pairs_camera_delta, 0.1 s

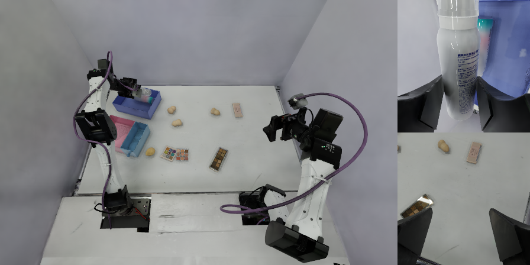R 303 -28 689, -31 -48 82, 94 -28 19, 86. L -362 -239 964, 50 -1 87, -21 97 14, 44. Camera 855, 2 -52 -86

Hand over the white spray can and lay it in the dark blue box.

R: position x=+29 y=+15 z=-15 rotation rx=-4.5 ry=+1.6 rz=+1.2 grip=+1 | L: position x=-21 y=+14 z=+39 rotation rx=-3.4 ry=-5.7 rz=+1.5 grip=-44
